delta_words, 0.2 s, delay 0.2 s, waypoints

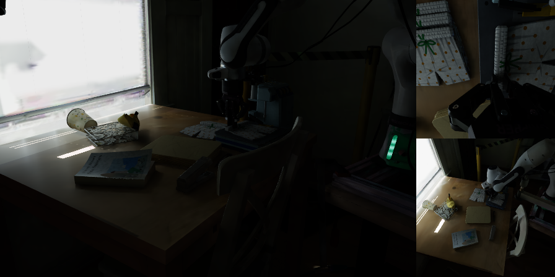R 88 377 1253, 1 100 -1, 74 -1 -67, 18. Camera 449, 0 33 95, 100 0 0

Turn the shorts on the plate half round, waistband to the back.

R right 1 up 1 away 3 tipaway 1 ccw 1 close 18
